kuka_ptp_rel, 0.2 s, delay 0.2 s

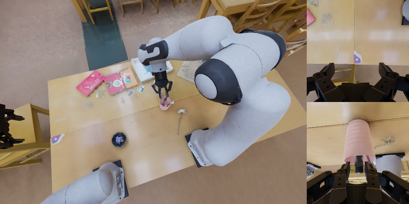R joints 17 22 -4 -119 16 90 -32, 338 -164 133, -80 8 -60, -13 -99 3, 29. L joints 9 -36 19 -144 11 110 66, 317 497 340, 0 -1 -100, -100 1 0, 85. Camera 89 -1 862, 30 -11 -95, -33 -95 1

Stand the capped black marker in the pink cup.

R: PTP_REL {A1 -0.73, A2 0.20, A3 -0.03, A4 4.14, A5 -0.47, A6 -3.91, A7 0.56}
